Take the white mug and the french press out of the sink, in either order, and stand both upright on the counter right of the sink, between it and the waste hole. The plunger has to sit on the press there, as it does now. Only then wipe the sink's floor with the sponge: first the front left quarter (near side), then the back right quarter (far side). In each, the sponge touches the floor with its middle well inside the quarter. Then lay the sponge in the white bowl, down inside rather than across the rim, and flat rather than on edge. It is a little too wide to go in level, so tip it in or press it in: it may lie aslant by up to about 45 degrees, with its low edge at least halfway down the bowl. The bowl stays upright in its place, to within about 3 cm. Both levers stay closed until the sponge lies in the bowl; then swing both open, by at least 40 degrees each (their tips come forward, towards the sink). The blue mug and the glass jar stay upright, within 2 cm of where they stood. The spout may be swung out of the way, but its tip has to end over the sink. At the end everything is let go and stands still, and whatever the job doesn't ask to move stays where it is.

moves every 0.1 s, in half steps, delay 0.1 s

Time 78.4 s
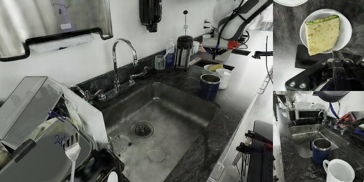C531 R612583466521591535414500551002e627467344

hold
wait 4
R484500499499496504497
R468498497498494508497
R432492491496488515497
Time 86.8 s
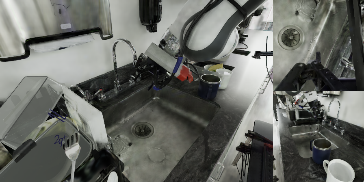C531 R499575378447583518421444524060e617463322

R322532532507502519500
R315534536507502519500
R311534533509500519500
R311532533509500519500
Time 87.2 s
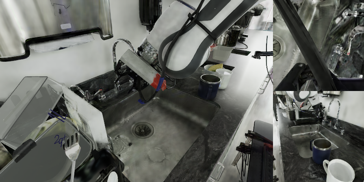C531 R479578379441578520425438524060e603470328

R320532531510500517500
R331530530510500515500
R356536529511500514500
R380540528509500511500
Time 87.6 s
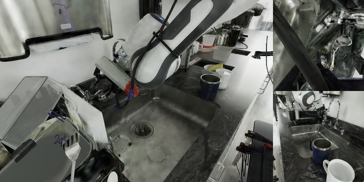C531 R457581381436574521429433523060e588481331

R405550527508500509500
R424556526506500508500
R439554524507500506500
R446548520507500506500
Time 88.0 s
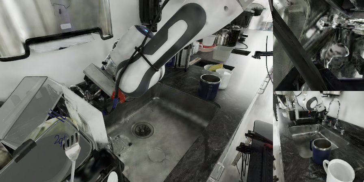C531 R447588384435573522431431522060e580490333

R456532514507500506500
R465518513507500506500
R484510504512496503500
R501504498516494503500
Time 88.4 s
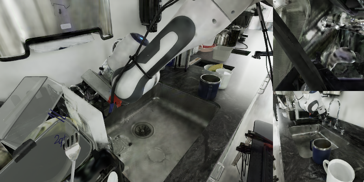C531 R444592385435572522431431522060e576495334

R523504494526488497500
R540506491536482492500
R555504491541476487500
R567504492545474482500
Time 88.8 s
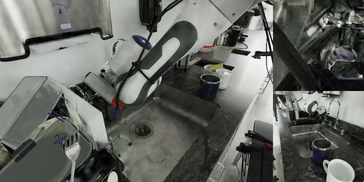C531 R445592386434570526430430512060e576494332

R574504496544472477500
R579504502544472477500
R579504508544474477500
R577504514542474477500
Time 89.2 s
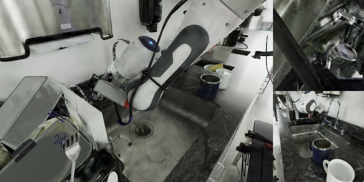C531 R454591386437570533423437487060e577490325

R570504516540476476500
R563504518536476477500
R552506515530480482500
R541506510523482484500
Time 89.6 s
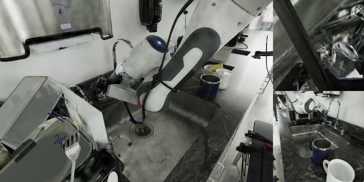C531 R461591389440570538420447472060e578487321

R529506502518486489500
R518504497513490491500
R521494485510492495500
R528482477508492494500
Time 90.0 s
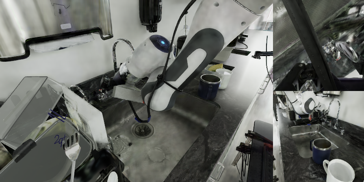C531 R465591391441570540419452467060e579486319

R539466467507492496500
R549450460507492496500
R547448461507492498500
R542452464505492497500
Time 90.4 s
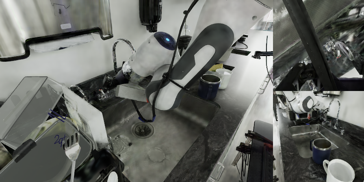C531 R469588389442571541419453466060e581483317

R527464472504492499500
R516476482507494498500
R508482488507494498500
R503486490507494498500
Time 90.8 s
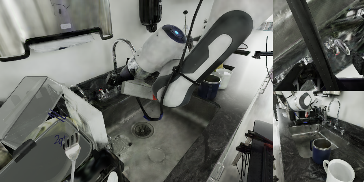C531 R473584386442571540419453466060e586479315

R498488491506494500500
R498486493506494500500
R498486493506494500500
R497488495504496501500
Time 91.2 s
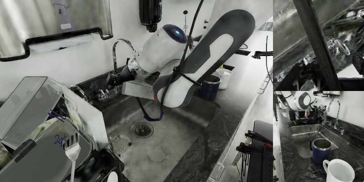C531 R473584385442571540419454464060e586478314

R499492498
hold
hold
hold
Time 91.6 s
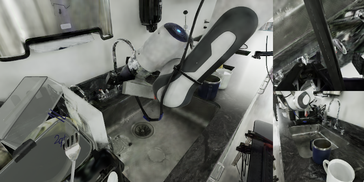C531 R473582385441570540419454462060e587478313

hold
hold
hold
R505492497495496496500
R512484495492494493500
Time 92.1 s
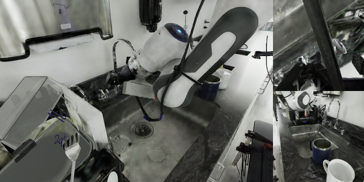C531 R473582385441570540420454462060e588477314

R529462486482488482515
R546442478477482472515
R558418471482484461526
R568404468493488454516
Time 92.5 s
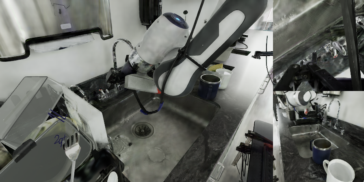C531 R477578382447579530417459461075e596472318

R562416460511502449513
R553436455525516451506
R537462465535530458500
R523478479541536468500
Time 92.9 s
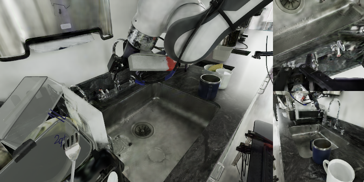C531 R486567376465587534411481458089e608465316

R510488501536534477500
R502490515531530486500
R494490527523522492500
R489492532518516497500
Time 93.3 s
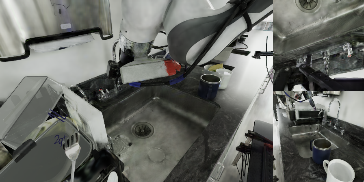C531 R490566370482585549405498468089e608464312

R487494532515512500500
R488494528512510501500
R487494523510510501500
R488494521510508501500
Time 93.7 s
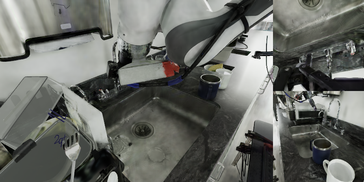C531 R490565371483584551405499470089e607465312

R487494517508506500500
R490498512506504500500
R494500507
hold
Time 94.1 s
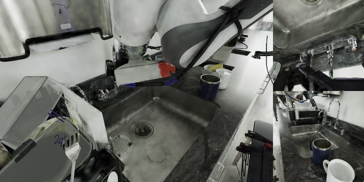C531 R488565374485582555404500473089e605466311

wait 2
R504498499
R504498499
R503498497
R503498497
R503498497
R503498497
R503498497
R503498497
R503498497
R503498497
R505500497
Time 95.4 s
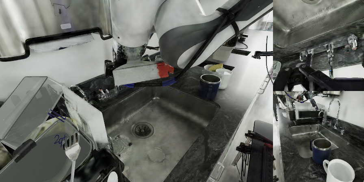C531 R487565374485582556404500473089e604466311

R505502497
R504502499
R504502499
R502502499
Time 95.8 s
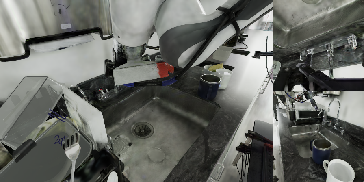C531 R488564374485582556404500473089e604466311

hold
hold
hold
hold
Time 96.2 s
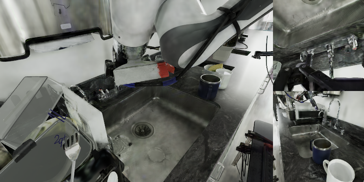C531 R488565374485582556404500473089e604466311

done
